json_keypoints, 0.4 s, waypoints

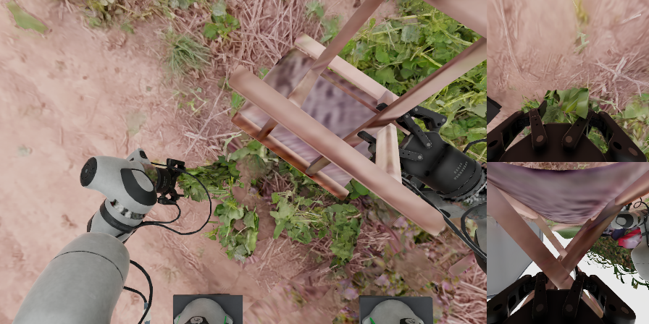R 567 -66 578, 58 82 0, -82 58 -1, 53. L 440 363 128, -12 -41 -90, 98 -21 -4, 76. Camera 487 145 1055, 3 3 -100, -1 -100 -3
{"right": {"points": [497.9, -163.8, 577.8, 597.1, -87.0, 578.5, 537.2, -44.6, 577.9]}, "left": {"points": [454.7, 412.4, 235.8, 486.5, 352.7, 125.7, 393.0, 372.7, 129.4]}}

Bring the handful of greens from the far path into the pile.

{"right": {"points": [497.9, -163.7, 577.8, 580.8, -75.3, 578.3, 553.6, -56.1, 578.0]}, "left": {"points": [453.5, 414.7, 243.2, 483.1, 340.3, 141.8, 390.6, 364.9, 141.9]}}
